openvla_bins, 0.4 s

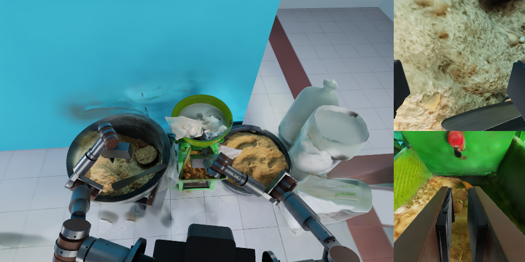R 27 129 1262, -16 -16 98, 99 1 16, 10. L -396 152 1243, -3 57 82, 100 8 -1, 72. Camera 1741, 3 -57 -82

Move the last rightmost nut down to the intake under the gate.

138 131 116 128 128 128 29 128 128 128 128 128 128 255
